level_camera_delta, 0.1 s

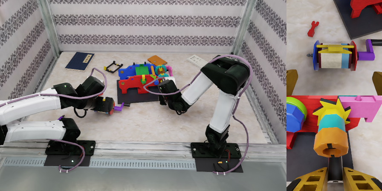R 115 776 828, -9 52 85, 99 -1 11, 16. L -198 711 708, 16 71 69, 98 -1 -22, 92. Camera 820, 0 69 73, 100 0 0

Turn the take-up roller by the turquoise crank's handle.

R498497501501499501493 L500500500500500500501
